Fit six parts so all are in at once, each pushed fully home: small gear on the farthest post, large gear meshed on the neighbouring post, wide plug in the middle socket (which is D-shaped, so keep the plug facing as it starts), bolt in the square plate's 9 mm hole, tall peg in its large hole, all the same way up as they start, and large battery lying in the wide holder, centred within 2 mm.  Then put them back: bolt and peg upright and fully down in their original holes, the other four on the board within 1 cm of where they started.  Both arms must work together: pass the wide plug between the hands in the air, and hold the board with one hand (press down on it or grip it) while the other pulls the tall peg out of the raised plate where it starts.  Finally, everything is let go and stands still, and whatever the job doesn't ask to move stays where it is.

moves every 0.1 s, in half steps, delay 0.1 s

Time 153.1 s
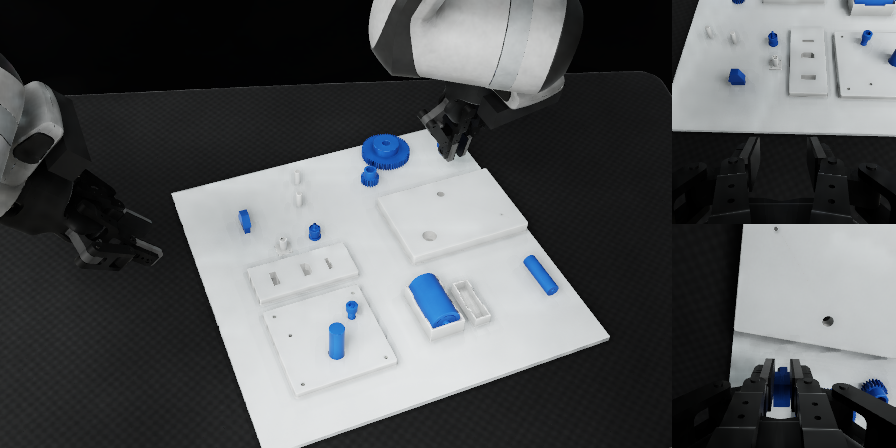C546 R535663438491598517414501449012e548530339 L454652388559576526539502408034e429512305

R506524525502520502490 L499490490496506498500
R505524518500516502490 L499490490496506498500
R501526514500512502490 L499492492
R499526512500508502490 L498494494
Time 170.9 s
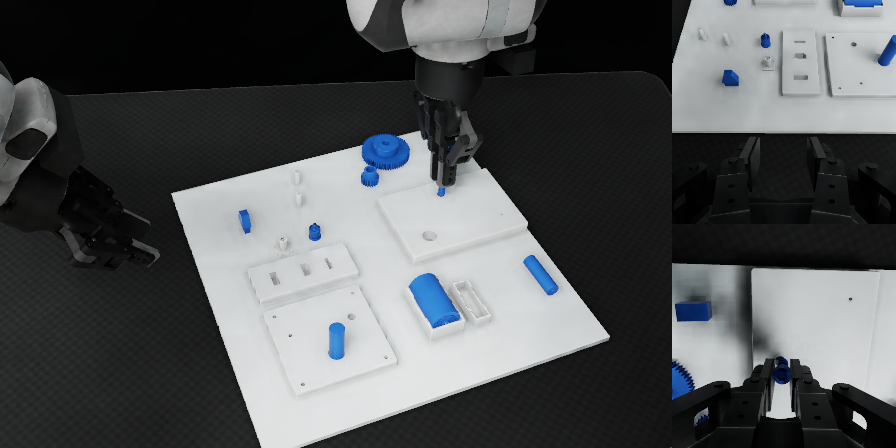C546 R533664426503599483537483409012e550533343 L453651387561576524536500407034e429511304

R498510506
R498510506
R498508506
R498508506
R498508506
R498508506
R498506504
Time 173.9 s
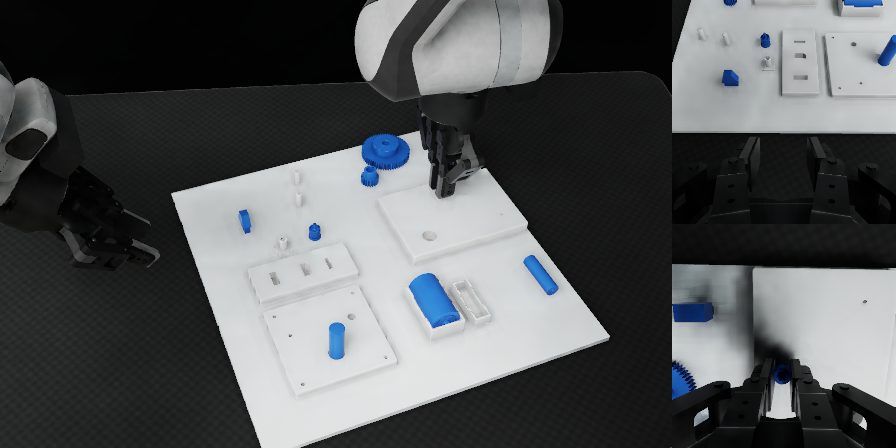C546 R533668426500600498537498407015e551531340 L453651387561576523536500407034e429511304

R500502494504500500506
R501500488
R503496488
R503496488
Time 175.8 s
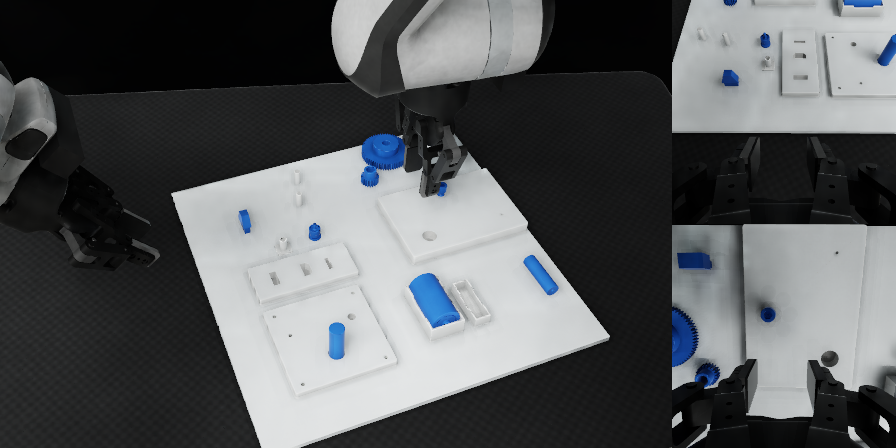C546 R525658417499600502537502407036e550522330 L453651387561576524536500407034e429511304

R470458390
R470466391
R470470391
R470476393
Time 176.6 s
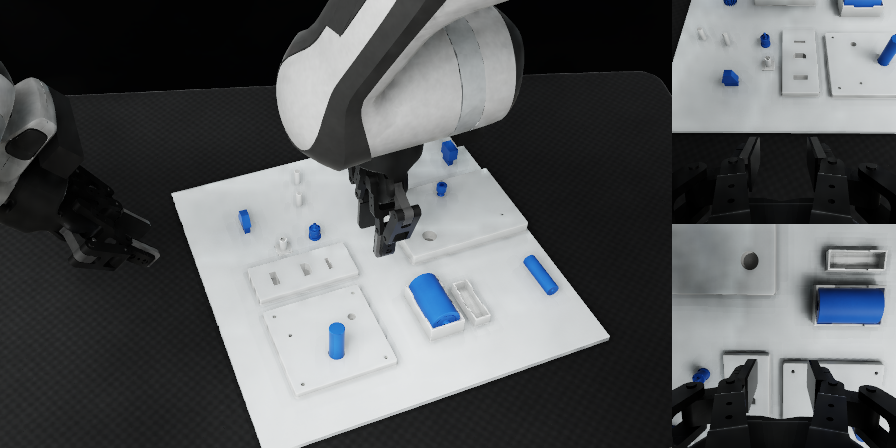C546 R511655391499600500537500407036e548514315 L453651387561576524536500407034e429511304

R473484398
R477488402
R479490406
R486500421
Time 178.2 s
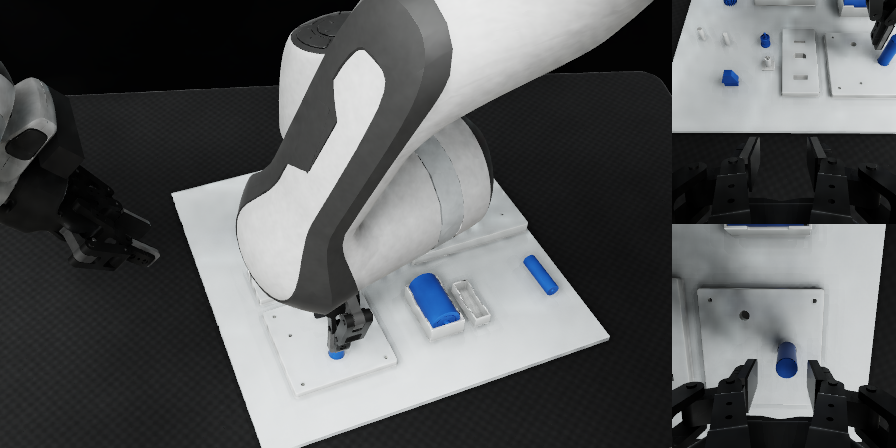C546 R500662368498600500536501407036e545512310 L453651387561576524536500407034e429511304

R512520499
R512516499
R510512499
R510506499
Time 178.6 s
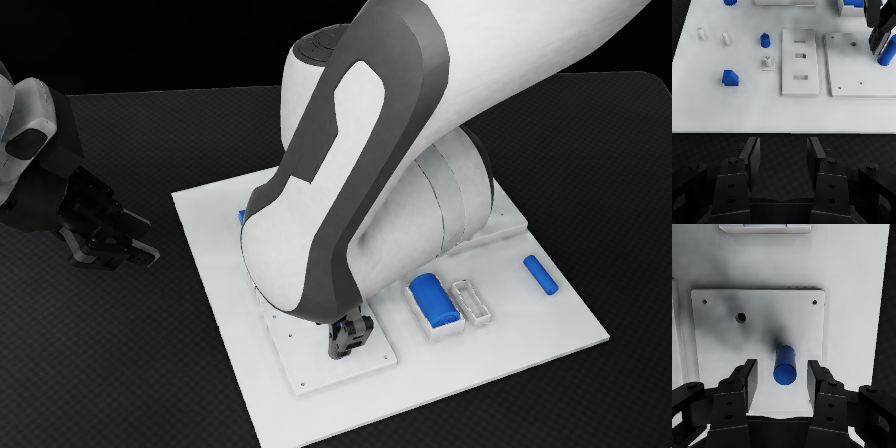C546 R501665368499600500536501407036e544513312 L453651387561576524536500407034e429511304

R510504501
R510502501
R508502501
R508502501
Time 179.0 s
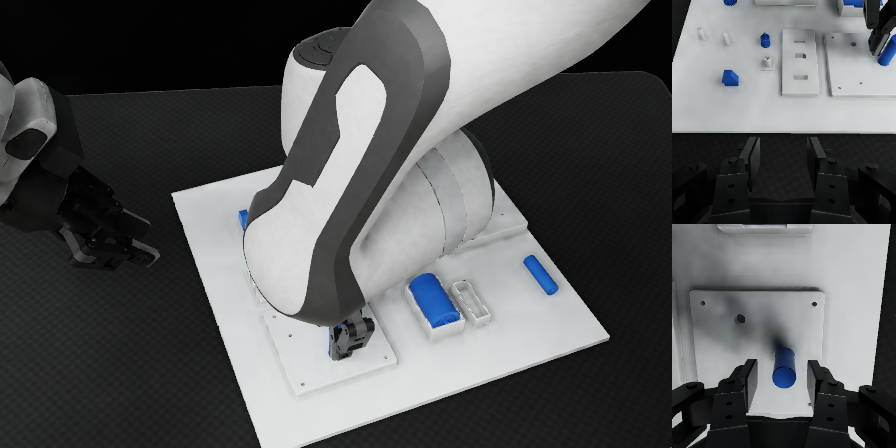C546 R501665368499600500537501407036e544514312 L453651387561576524536500407034e429511304

R504502498
R504500498
R502500496
hold
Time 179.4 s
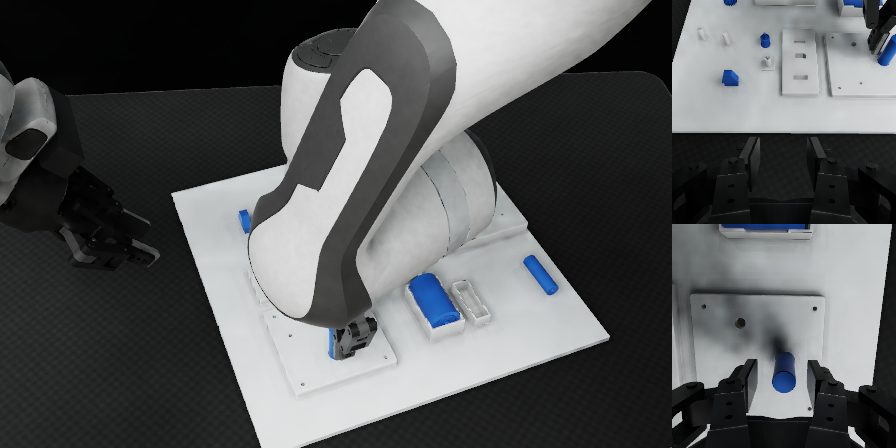C546 R502665368500600501538501407036e544514312 L453651387561576524536500407034e429511304

hold
R502500496
R502498496
R502498498498500500464
R502498498498500500464
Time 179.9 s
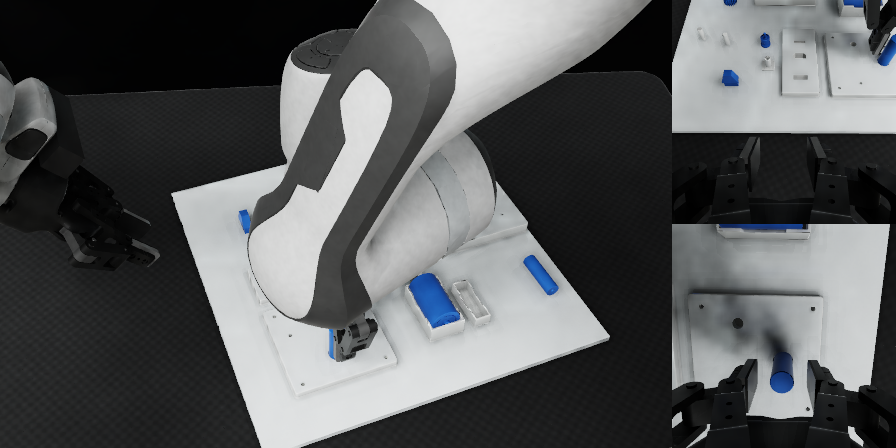C546 R502666368500600500538500407036e544514312 L453651387561576524536500407034e429511304

R500498500498500500464
R500498500500500500479
R500498500500500500485
R500498500500500500485
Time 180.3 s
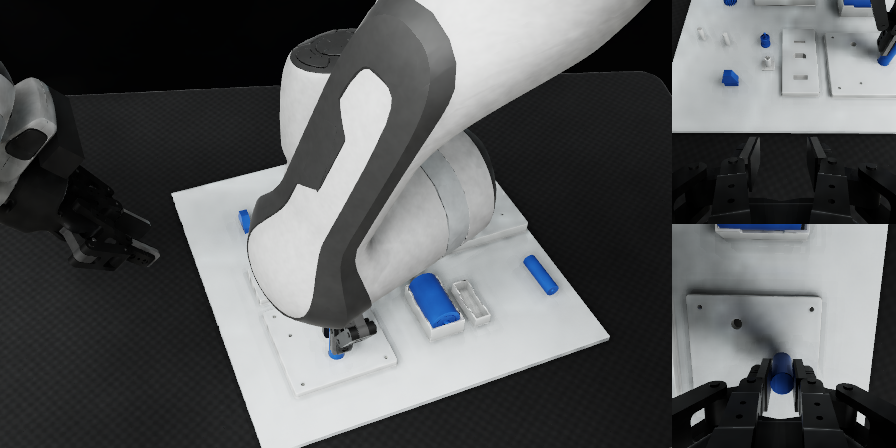C546 R502666367501600500538500407015e544514312 L453651387561576524536500407034e429511304

R500498500500500500485
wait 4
R500486500
R500474500
R500460500
R500450498
R513444519498500502490
R527442540
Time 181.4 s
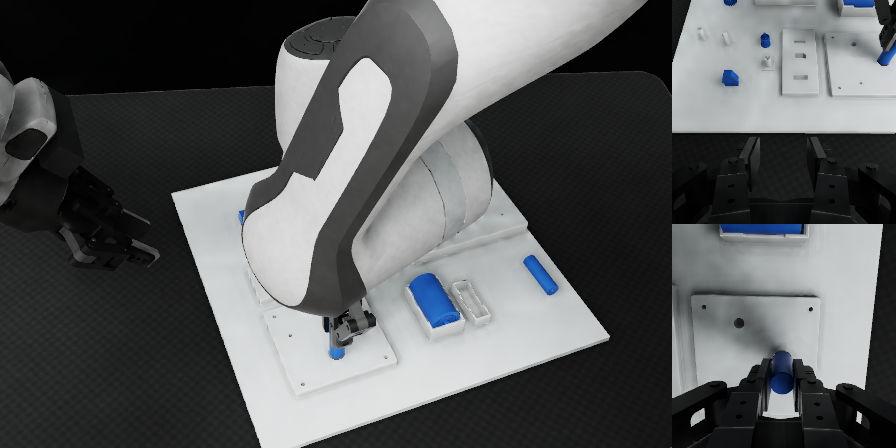C546 R502663368502600499538499407015e545513310 L453651387561576524536500407034e429511304

R540448561496500502490
R547454572494500502490
R548464578494500502490
R546470578494500504490
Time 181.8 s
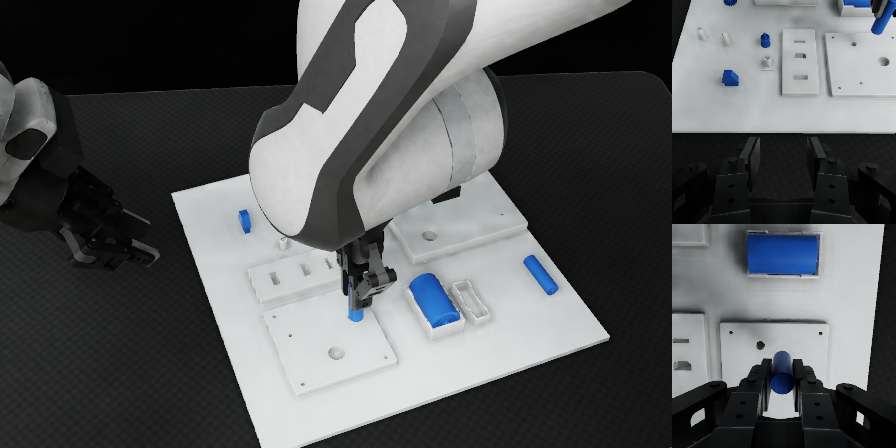C546 R508656375503600497537496407015e548511308 L453651387561576524536500407034e429511304

R542480577492500503490
R540490577492500503490
R540504581492498503490
R538516585490498503490
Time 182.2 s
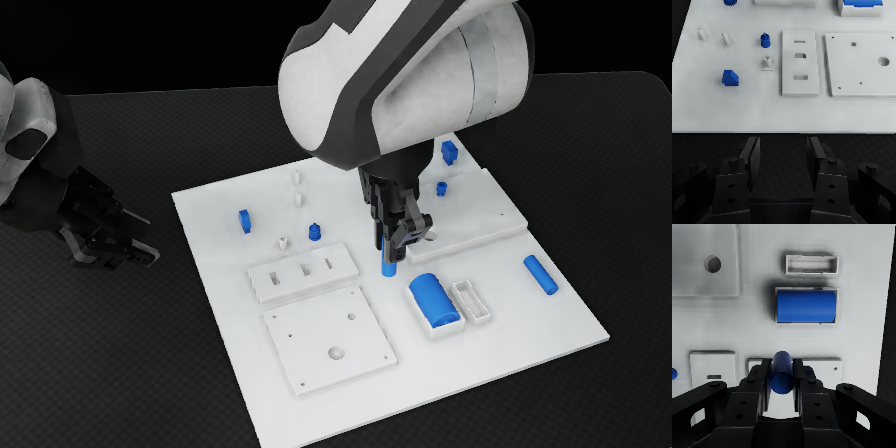C546 R516651386504600494537493407015e550512310 L453651387561576524536500407034e429511304

R536526583490498503490
R534532581490500501490
R527534574492500503490
R523534568492500503490
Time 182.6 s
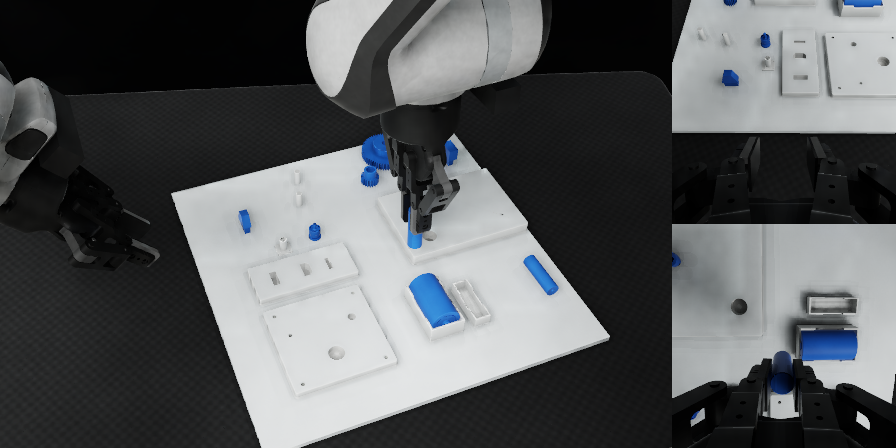C546 R523652396505599491537490408015e551514317 L453651387561576524536500407034e429511304

R512526549494498504490
R511524543
R509520539
R506516531
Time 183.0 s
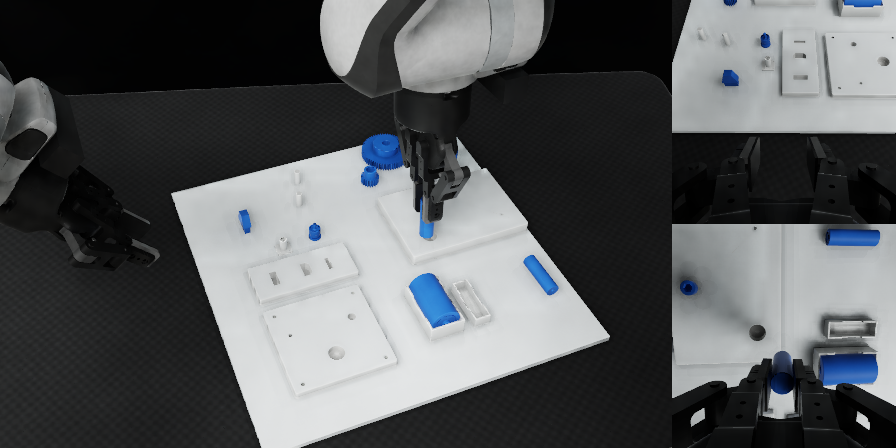C546 R526655403505599488536487408015e550518324 L453651387561576524536500407034e429511304

R508516531
R508518529498498502490
R506516527
R504520522
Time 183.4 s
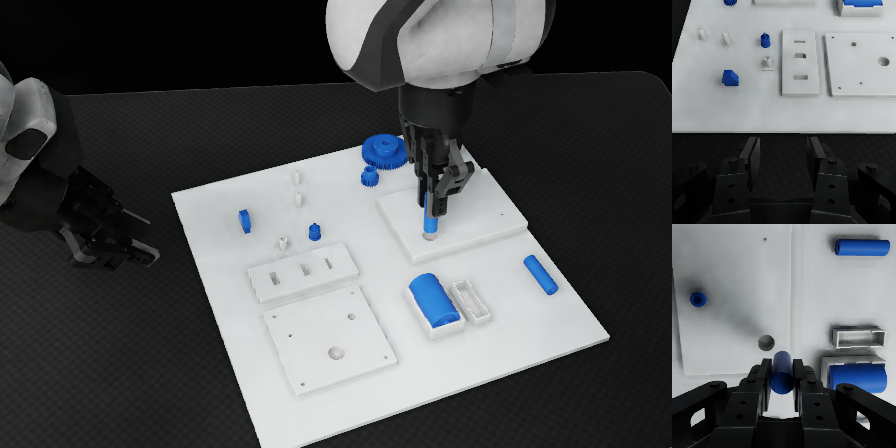C546 R528656405505599488536487408015e550519326 L453651387561576524536500407034e429511304

R503524520
R503524516
R503526516
R501526516
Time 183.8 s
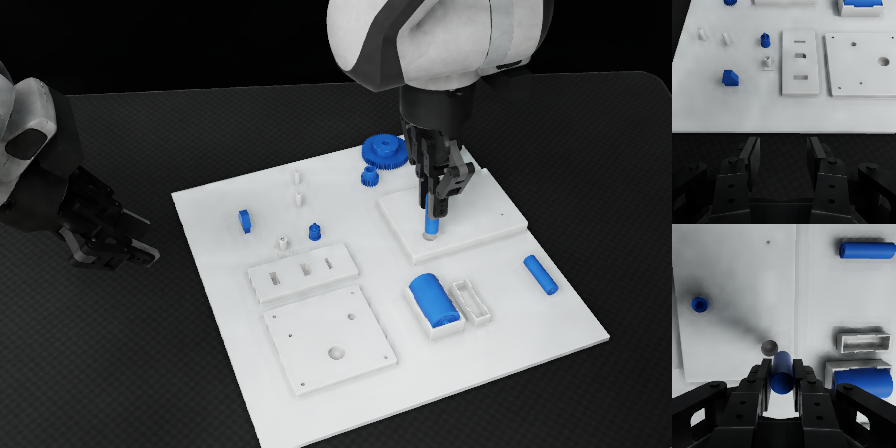C546 R528657406505599487536485408015e550521328 L453651387561576524536500407034e429511304

R501522516
R501518516
R501514516
R501510518
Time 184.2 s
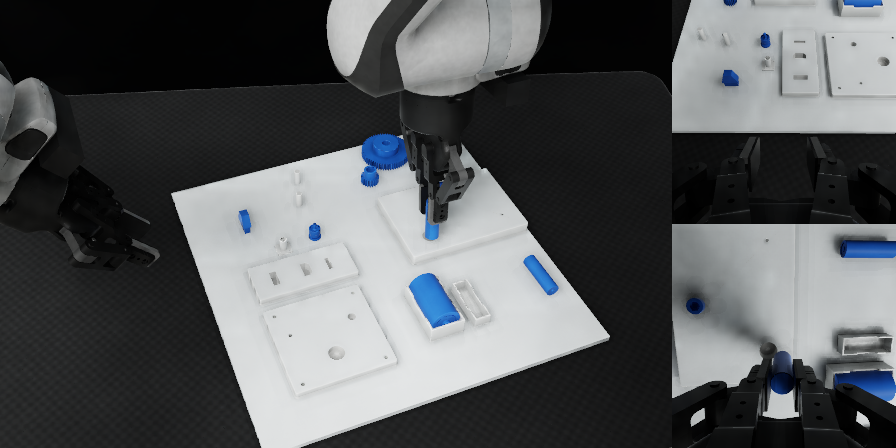C546 R528659406506599486536485408015e550521329 L453651387561576524536500407034e429511304

R501510516
R499508512
R498506506
R496502502
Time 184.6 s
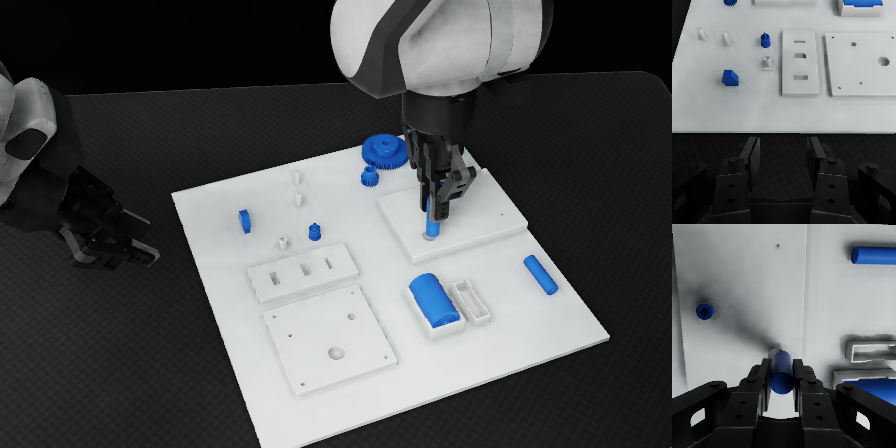C546 R529660408505599487537486408015e550522330 L453651387561576524536500407034e429511304

R496498500
R496496498
R496496498
R496496496
R496496496
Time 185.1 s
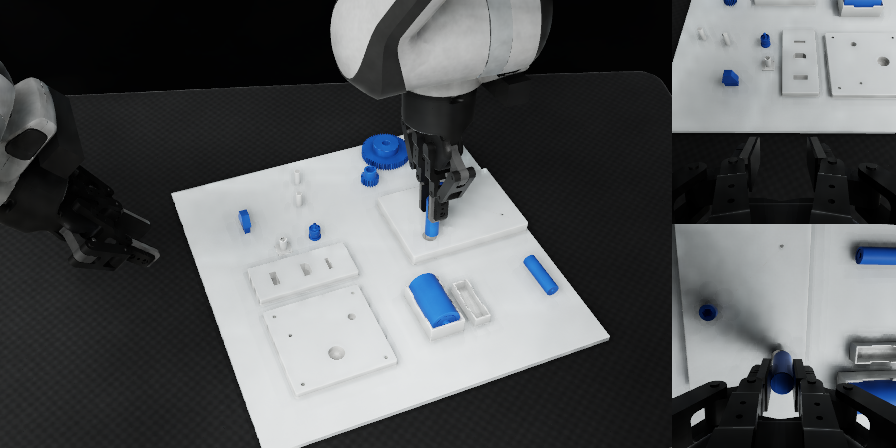C546 R529661409505599487538486408015e550523331 L453651387561576524536500407034e429511304

R498496496
R498496496
R498496496
R498496496
R498500496498500500490
R498502496496500500490
R500506496
R500508496
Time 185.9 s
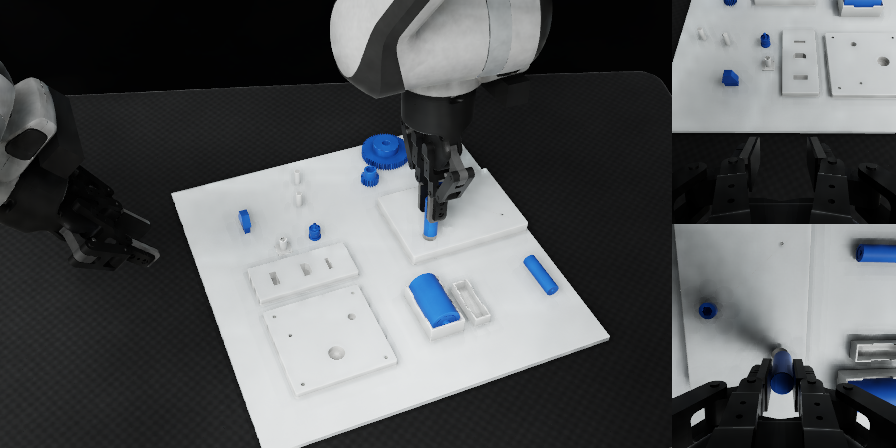C546 R528661409504599487537486408015e550523331 L453651387561576524536500407034e429511304

R500510496
R500510498
R500510498
R500510498
R500510500
R500512502
R500510504
R497508508
R497506508
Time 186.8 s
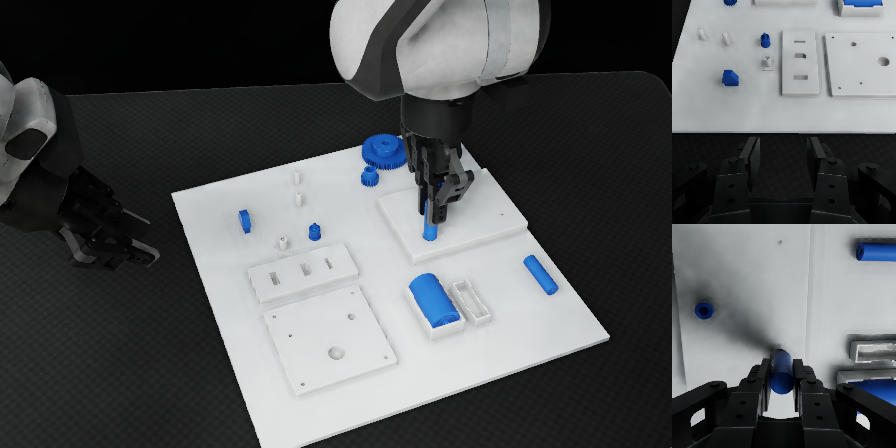C546 R528662409504599486537486408015e550523331 L453651387561576524536500407034e429511304

R500506506
R500504504
R500504502
R500502502
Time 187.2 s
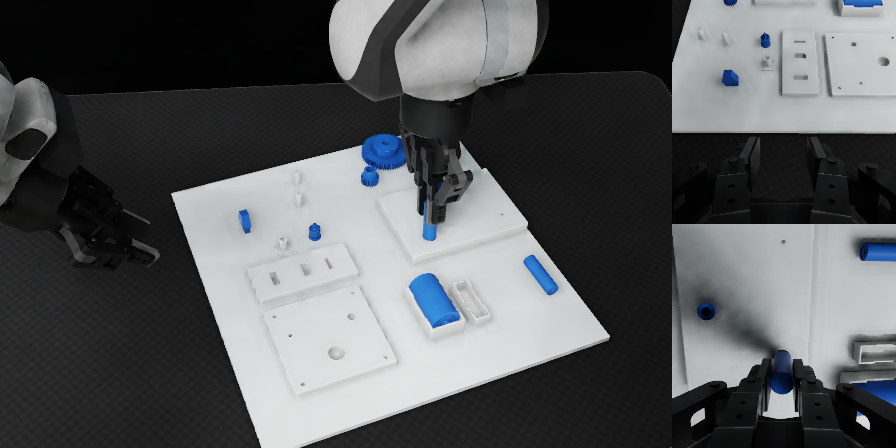C546 R528662409504599486537485408015e550524332 L453651387561576524536500407034e429511304

R500502502
R500502502
R500502502
R500502502
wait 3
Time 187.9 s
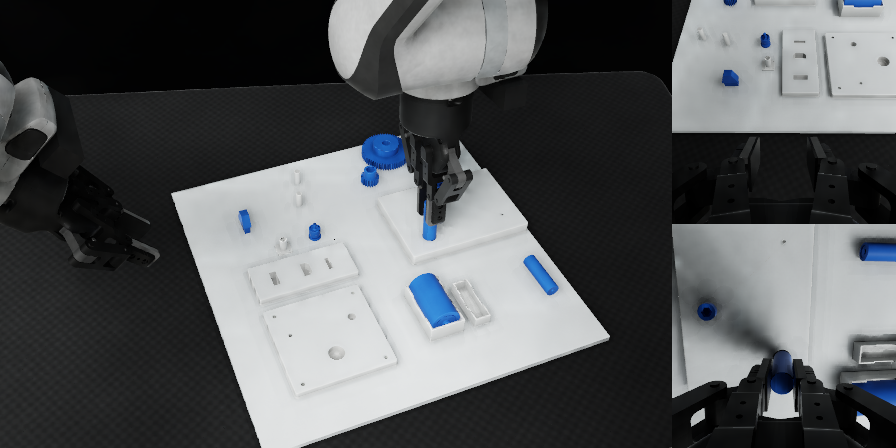C546 R528662409504599485537485408015e549524332 L453651387561576524536500407034e429511304

hold
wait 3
R500500498506500502490
R502500496512500503490
R502500494518500505490
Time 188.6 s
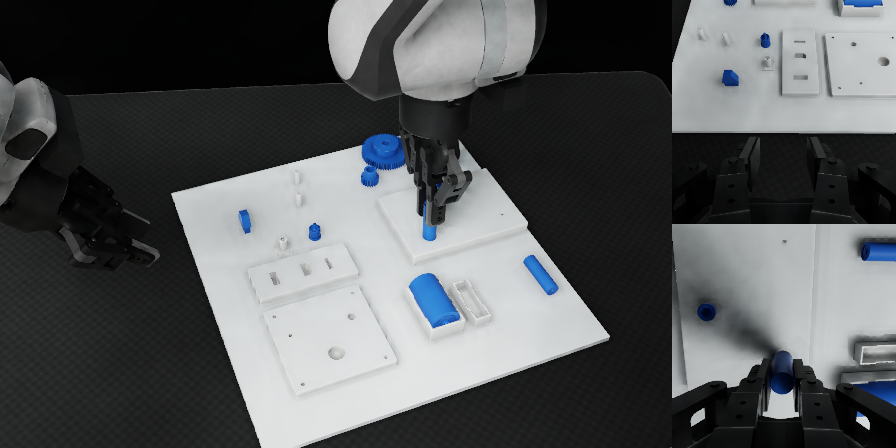C546 R528663409504599485537485408015e549524333 L453651387561576524536500407034e429511304

R503500492524500506490
R503498490525500508490
R503496490524500506490
R503500492518500505490
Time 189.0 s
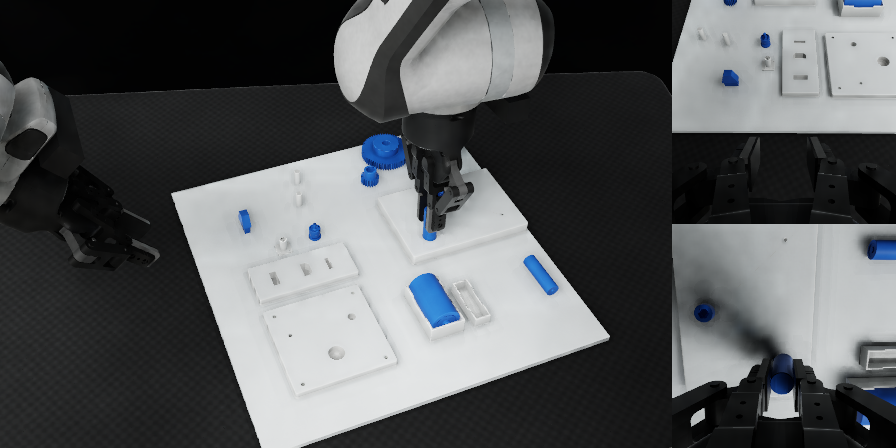C546 R528665409503600491537490408015e550524332 L453651387561576524536500407034e429511304

R502502494514500503490
R502500494510500503490
R502500496508500503490
R502500496508500503490
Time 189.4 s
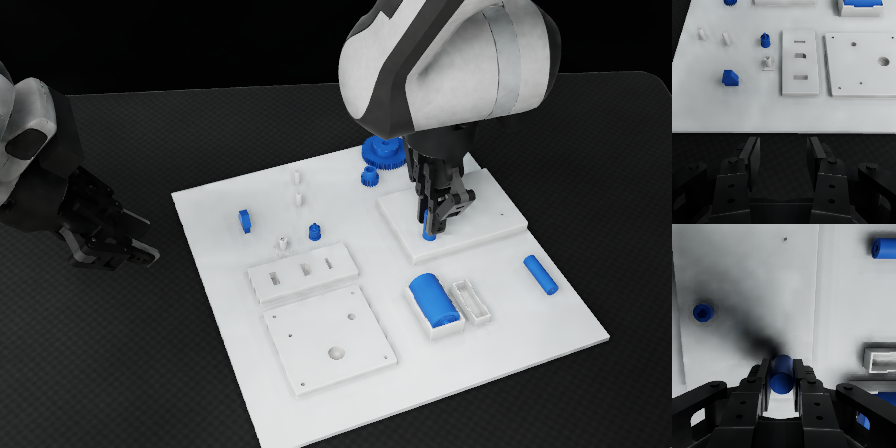C546 R528665408501600495538495407015e550523331 L453651387561576524536500407034e429511304

R502500496508500503490
R502500496508500503490
R502500496508500503490
R502500496506500502514
R502500496506500502514
R502500496506500502514
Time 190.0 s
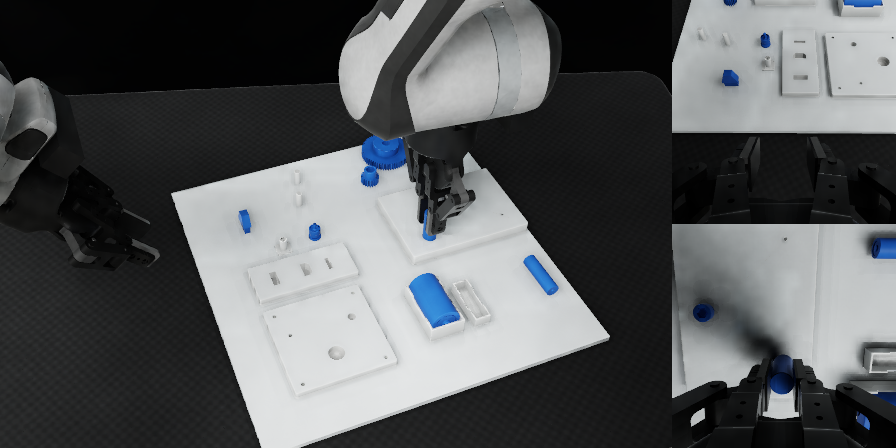C546 R528665408501600496538495407018e550523331 L453651387561576524536500407034e429511304

R502500496506500502508
R503500492
R503498492
R502494494
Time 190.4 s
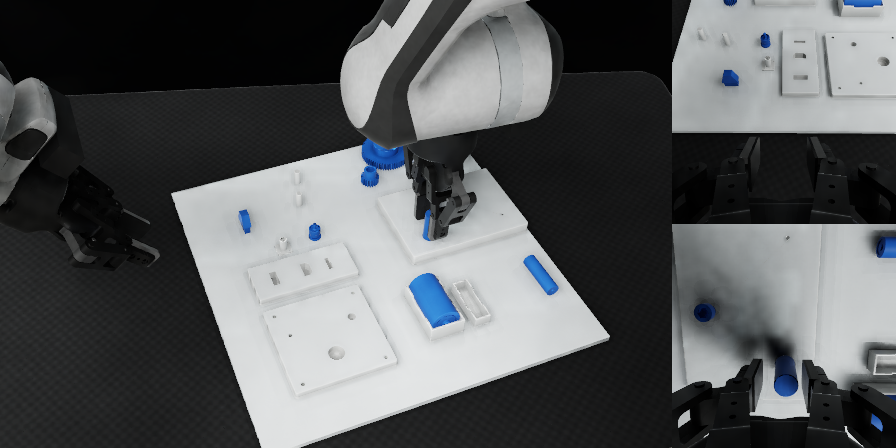C546 R528666408501600498538498407029e550523331 L453651387561576524536500407034e429511304

R502492496
R500490498
R500492498
R498492498
